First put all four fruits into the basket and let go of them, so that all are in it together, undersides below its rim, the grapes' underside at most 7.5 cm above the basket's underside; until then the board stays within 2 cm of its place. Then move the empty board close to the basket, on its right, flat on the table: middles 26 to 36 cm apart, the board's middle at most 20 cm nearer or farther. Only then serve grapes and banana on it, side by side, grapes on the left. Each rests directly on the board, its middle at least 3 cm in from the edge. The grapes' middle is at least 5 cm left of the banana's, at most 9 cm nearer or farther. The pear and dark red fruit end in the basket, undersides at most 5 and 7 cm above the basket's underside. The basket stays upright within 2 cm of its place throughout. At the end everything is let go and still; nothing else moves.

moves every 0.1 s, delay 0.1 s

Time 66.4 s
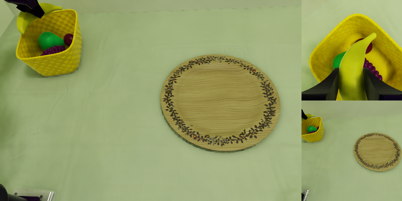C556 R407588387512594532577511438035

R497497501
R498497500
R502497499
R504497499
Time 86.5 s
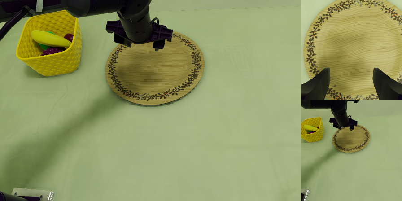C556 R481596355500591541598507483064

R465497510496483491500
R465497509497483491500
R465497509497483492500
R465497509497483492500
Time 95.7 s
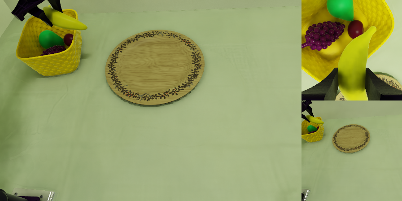C556 R426586379502597525560479577037

R543507489498518497490
R543508489498518497490
R543509489498518496490
R543510489498518496490
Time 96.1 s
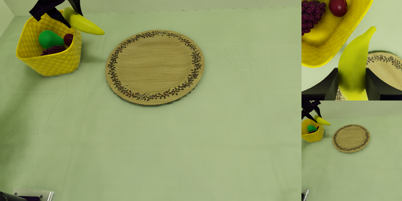C556 R441587375510597521575478562037

R543512489497518496490
R543514490497518496490
R543517490497518495490
R544517491498518495490
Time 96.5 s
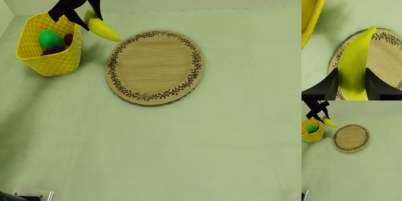C556 R455589371518597516586477546037

R544516492499517495490
R544516493500517495490
R543516493501517494490
R543516494502517494490
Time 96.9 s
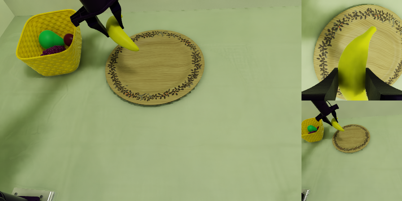C556 R467593367524596512592474531037

R543518494502516494490
R542521494502515494490
R540525495502514495490
R538528496502513495490
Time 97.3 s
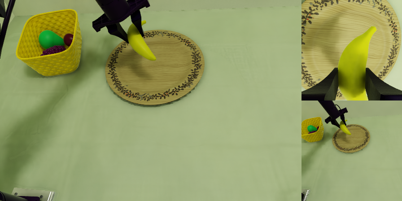C556 R482598364531595508594468510037

R534533498501510495490
R529533500501507496490
R520526501501504497490
R515523502501502497490
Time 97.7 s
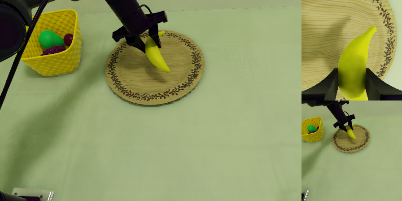C556 R490607362534594505594465501037

R512521503
R510522502
R508522501
R507519500
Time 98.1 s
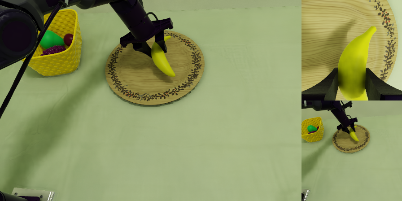C556 R493612363536593506593464499037

R506517500
R505515500
R505515500
R505515500
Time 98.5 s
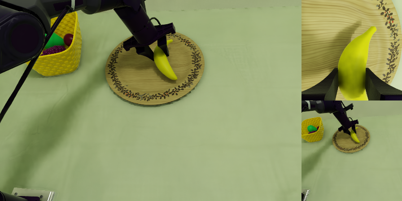C556 R494616363536593506593464499037

R505515500
R504512500499500499520
R503509500500500499520
R502507500500500499517
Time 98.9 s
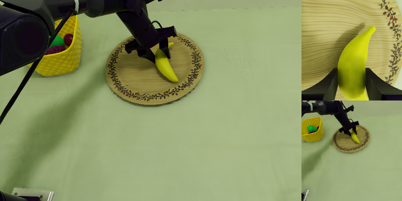C556 R495618363536593506593464499053

R502506500
R502507499
R502507499
R501507498
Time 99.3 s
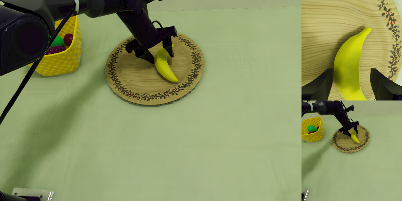C556 R496618364537593507593463498056

R500506498
R500503498
hold
hold
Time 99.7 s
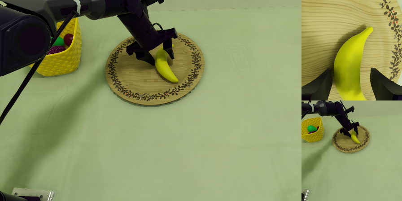C556 R496620363537593506593463499056

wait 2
R495486499
R491471499
R480456499501500502500
R469446500501500503500
R461452503502500505500
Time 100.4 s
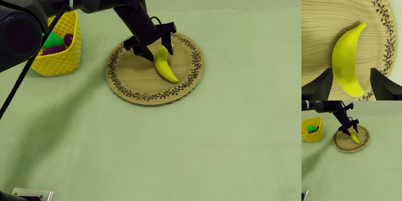C556 R493609362537593506593463497056

R456462505502500506500
R455473506502500507500
R454481506502501508500
R453485506502502509500
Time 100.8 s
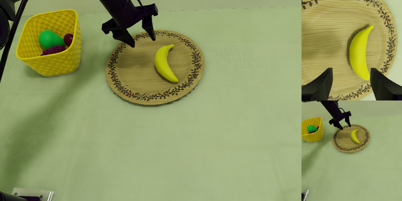C556 R480599364531595508595469496056

R453487506502502509500
R452488506503502509523
R452488506503501509523
R452488506503501509512
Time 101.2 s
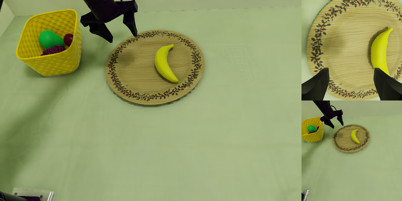C556 R467596366524597510597477493077

R452488506503501510500
R452489506503501510500
R452489506503501509500
R451489506502501509500
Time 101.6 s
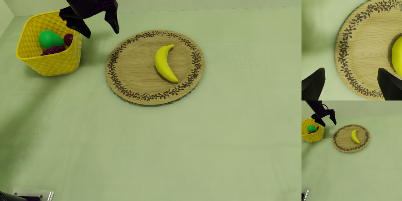C556 R454594369515598514599486491078

R451490505502502509500
R451490505502502510500
R452490505502501510500
R451491505502501510500
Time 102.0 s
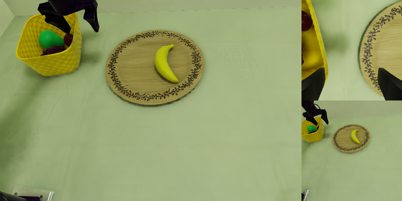C556 R440592371507599516599495488078

R451492505502501509500
R452492505502501509500
R455493505501501509500
R465493504501500507500
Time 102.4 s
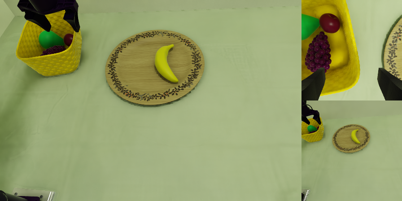C556 R426592373499599517599503486078

R470493503501500506500
R474494503501500505500
R476494503501500505500
R478494503501500505500
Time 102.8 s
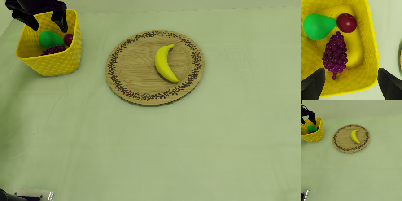C556 R419592373495598517599508485078

R480494504501499504500
R484495503501499503500
R486496502501499503500
R485496502500499503500
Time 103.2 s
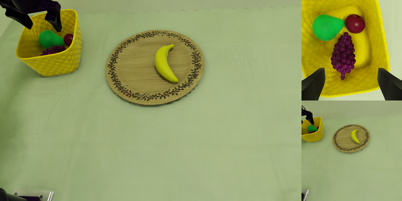C556 R416591374493598518598510485078

R484496502501500503500
R483497503501499503500
R486497502500499503500
R490497502
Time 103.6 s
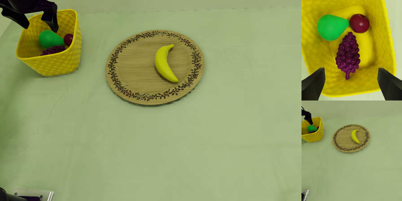C556 R413591374491598518598512484078

R492497502
R493497501
R493497501
R493496501
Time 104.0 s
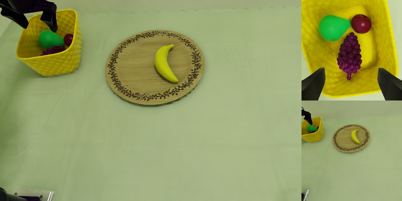C556 R413591375491598519598512484078

R494497500
R496499499
R498500499
hold
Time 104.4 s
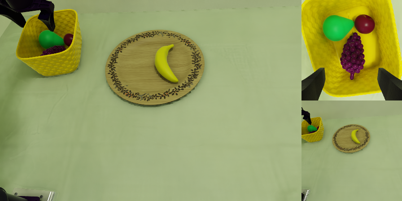C556 R411590375489598519598514484078

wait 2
R498513499498499500500
R496526499496498500500
R495538498494498499500
R495543498493498499500
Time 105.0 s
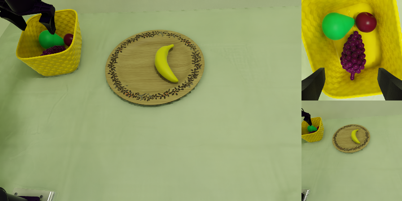C556 R410596374489598514598513485078

R496544499493498499500
R497540499493498499500
R499529500495499499500
R499524500496499499500
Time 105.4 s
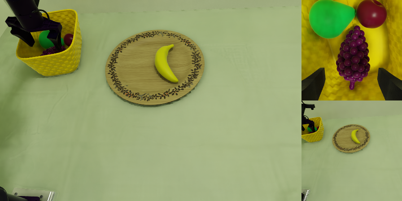C556 R408609373489599505598511485078

R499519502
R499517503499500499500
R500515503499500499500
R500513502
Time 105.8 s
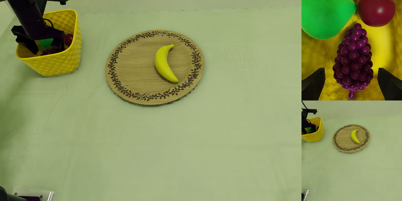C556 R408615373489599501598511486078

R501508503
R501506503500500500500
R501507503
R501509502
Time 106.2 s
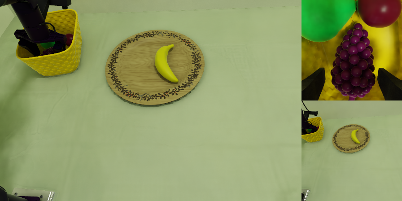C556 R407618373489599500598511486078

R501509502499500499500
R501507502
R501504502500500499460
R501501501500500500460
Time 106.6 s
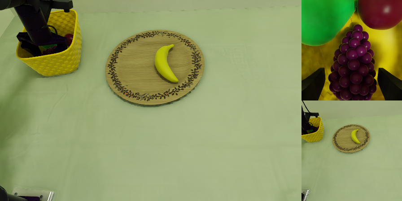C556 R407620373489599498598510486066

R501500502501500500460
R501500502501500499460
R501500502501500499460
hold
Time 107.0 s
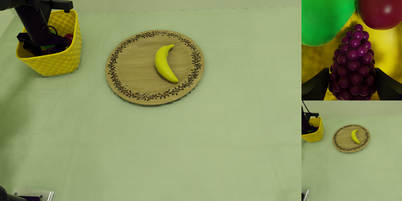C556 R407620373490599498598510486066

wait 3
R502487504504500500490
R502474508507500500490
R503457512511501501490
R504444514513501501490
R504438516514501501490
R506437514514501502490
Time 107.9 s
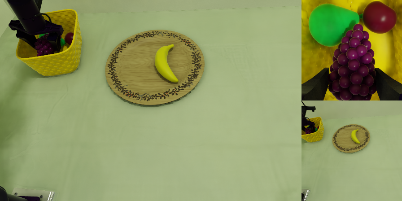C556 R407608378489599510598512487066

R506447510511501502490
R506456507509501502490
R505469504506501501490
R504478502504501501490
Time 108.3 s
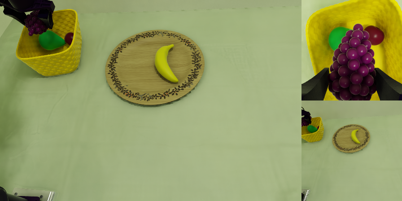C556 R408592383489596524598514488066

R503486500
R503491498
R503493497
R503493497
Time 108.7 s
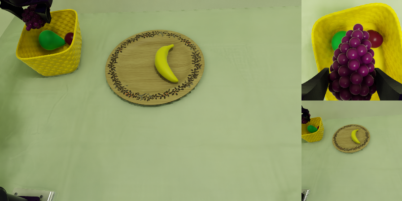C556 R408590383489596526598515488066

R503494497
R503494497
R502496498
R501498499
hold
